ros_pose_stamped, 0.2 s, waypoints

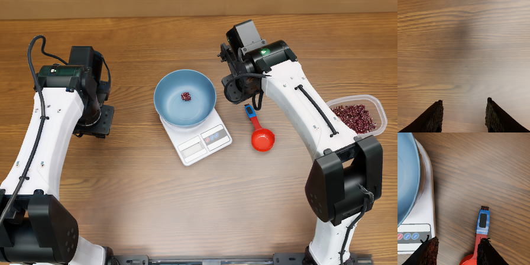R 422 -78 150, 26 12 -96, 45 -89 1, 27. L 316 276 169, 2 21 -98, -12 -97 -21, 33. Camera 40 11 904, 34 1 -94, -1 -100 -2
right_pose: {position: {x: 0.4217, y: -0.0785, z: 0.1495}, orientation: {x: -0.963, y: -0.229, z: -0.141, w: 0.027}}
right_gripper: {position: 0.0274}
left_pose: {position: {x: 0.3163, y: 0.2756, z: 0.1690}, orientation: {x: -0.993, y: 0.061, z: -0.003, w: 0.105}}
left_gripper: {position: 0.0327}

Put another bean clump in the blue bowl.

right_pose: {position: {x: 0.4121, y: -0.1173, z: 0.1534}, orientation: {x: -0.964, y: -0.222, z: -0.142, w: 0.032}}
right_gripper: {position: 0.0269}
left_pose: {position: {x: 0.3161, y: 0.2757, z: 0.1691}, orientation: {x: -0.993, y: 0.062, z: -0.003, w: 0.104}}
left_gripper: {position: 0.0317}
